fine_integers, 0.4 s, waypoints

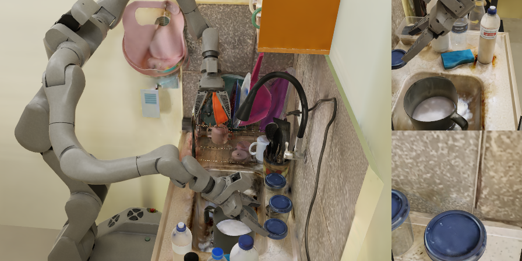R 673 -372 264, 73 13 -67, 18 -98 0, 119. L 481 -40 443, 10 -76 -64, -99 -12 0, 119. Camera 553 -1302 1246, -9 82 -56, 99 11 0
67278,-37212,26377,-27930,-2465,-12469,11916,48069,-4030,44283,18169,-16094,8564,11904

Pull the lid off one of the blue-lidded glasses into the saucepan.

71796,-36427,21190,-27942,-2467,-12453,11991,48049,-3999,44219,18184,-16105,8547,12000
